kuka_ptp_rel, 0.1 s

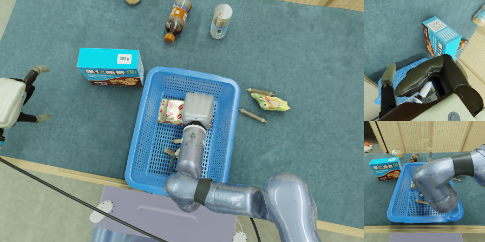R joints 82 -117 23 -73 6 78 -64, 426 14 34, -3 47 -88, 100 7 0, 56, tips -33 93 120, -48 138 136, -43 83 84, -52 90 63, -65 85 49. L joints -8 -71 -4 -94 87 83 10, 360 367 181, 46 -52 -72, 86 4 52, 106, tips 14 67 141, 28 160 148, 27 82 90, 50 87 92, 55 81 62. Camera 223 10 805, 22 2 -97, 21 -98 3

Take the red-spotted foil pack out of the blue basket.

R: PTP_REL {A1 0.56, A2 1.71, A3 1.71, A4 -1.53, A5 2.53, A6 -0.26, A7 -2.49}
R: GRIP(43.4)
